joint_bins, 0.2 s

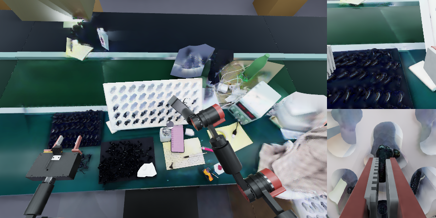R joints 146 -104 -117 -53 0 75 70, 637 -74 121, 60 6 -80, -49 -76 -42, 5. L joints -50 -88 105 -141 28 35 -20, 438 413 178, 93 2 -37, 1 -100 -3, 70. Torso joints 573. Base. Head 0 54. Camera 339 37 784, 37 -4 -93, 0 -100 5

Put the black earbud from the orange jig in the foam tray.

129 127 127 129 128 128 128 73 128 128 128 128 128 128 128 255 128 128 128 128 128 128
